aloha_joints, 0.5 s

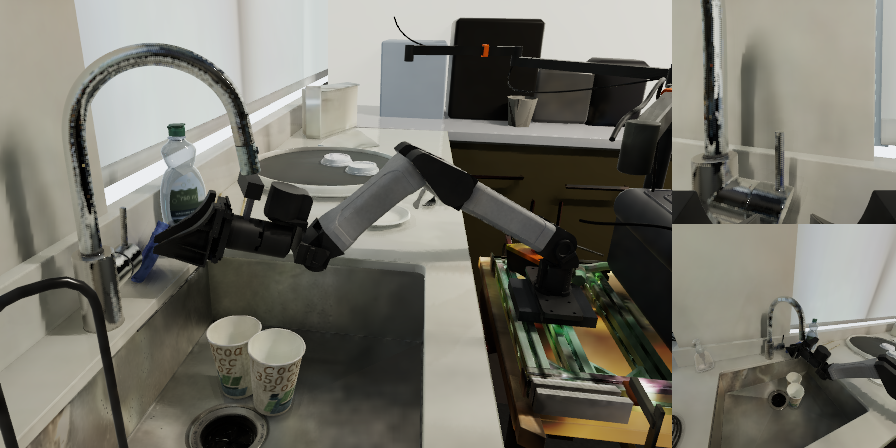R joints 22 150 111 56 -4 1, 666 279 76, 86 42 30, 44 -90 0, 40. Camera 280 972 403, 15 -92 -36, -99 -16 1
[0.379, 2.622, 1.944, 0.983, -0.068, 0.025, 0.55]

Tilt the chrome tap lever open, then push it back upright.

[0.381, 2.746, 2.231, 0.894, -0.095, 0.048, 0.54]
